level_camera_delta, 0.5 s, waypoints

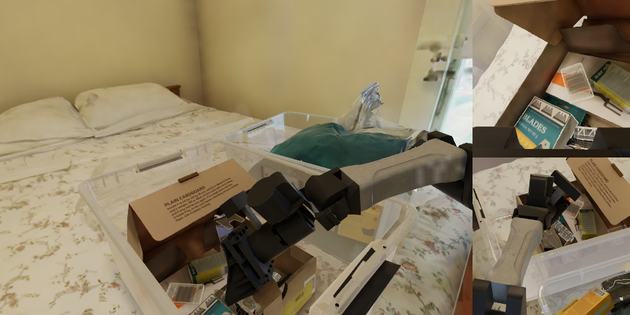R -18 430 335, -78 63 -5, 26 39 88, 26. Camera 462, -1 42 91, 100 3 0

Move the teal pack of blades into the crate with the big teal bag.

R500485501500500502474
